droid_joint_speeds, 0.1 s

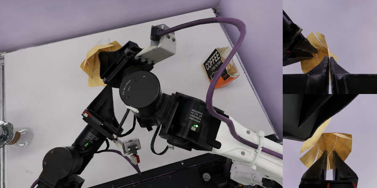R joints 51 94 101 -20 41 58, 369 19 416, 97 17 -15, 0 66 75, 10. L joints -44 66 43 27 7 101, 305 36 355, 64 -77 8, 20 7 -98, 1. Camera 138 -3 781, 31 -8 -95, -25 -97 0

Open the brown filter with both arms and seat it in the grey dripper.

[0.03, -0.05, -0.01, -0.07, 0.03, 0.02, 0.97, 0.00, 0.00, 0.00, 0.00, 0.00, 0.00, 1.00]
